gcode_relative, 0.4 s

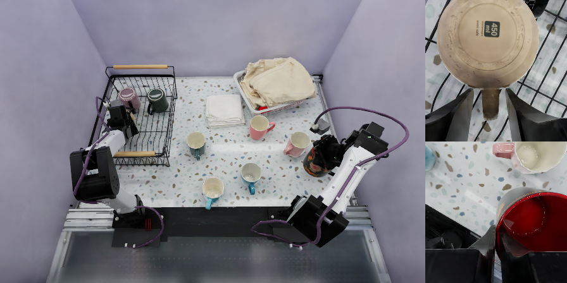R 164 -354 190, 47 33 -82, 55 -83 -2, 6. L 369 396 68, 63 34 -70, 47 -88 -1, 40. Camera -183 2 957, 49 1 -87, -1 -100 -1

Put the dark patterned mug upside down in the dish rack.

T1 G91 G1 X19.5 Y32.8 Z62.8 A7.3 B-4.3 C-10.2 S0.0
T2 G91 G1 X-15.0 Y-28.4 Z50.9 A-8.4 B-4.9 C2.3 S86.1
